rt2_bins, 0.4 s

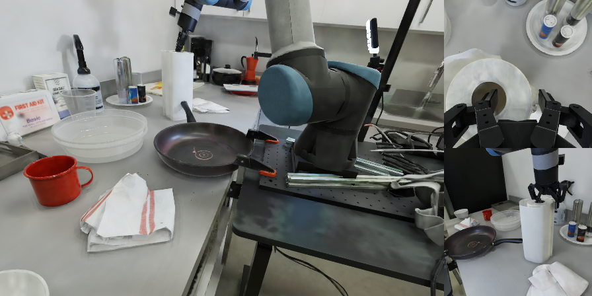R 602 -408 267, 30 15 -94, 42 -91 -1, 56. Camera 164 557 351, 17 -87 -46, -97 -24 9

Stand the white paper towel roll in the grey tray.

0 128 129 127 128 128 128 206
